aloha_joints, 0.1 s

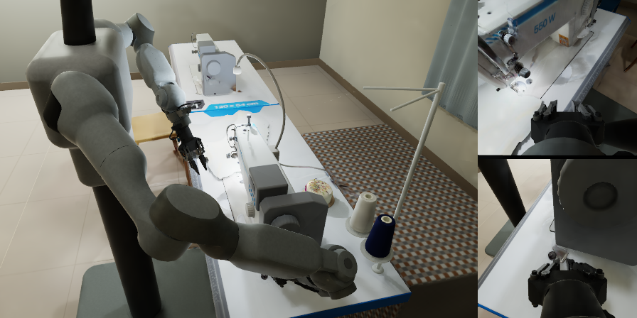R joints -3 32 -58 53 29 34 -77, 426 -338 7, -20 58 -79, 95 33 0, 17. L joints -3 -18 81 -131 -63 31 -16, 279 116 74, 31 -45 -84, -82 -57 1, 36. Camera 191 -940 857, 17 80 -57, 98 -21 0
[-0.055, -0.306, 1.416, -2.288, -1.097, 0.541, -0.284, 0.41, -0.057, 0.559, -1.006, 0.933, 0.510, 0.587, -1.350, 0.19]

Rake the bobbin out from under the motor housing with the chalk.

[-0.055, -0.306, 1.416, -2.288, -1.097, 0.541, -0.284, 0.39, -0.058, 0.557, -1.005, 0.929, 0.512, 0.590, -1.351, 0.14]
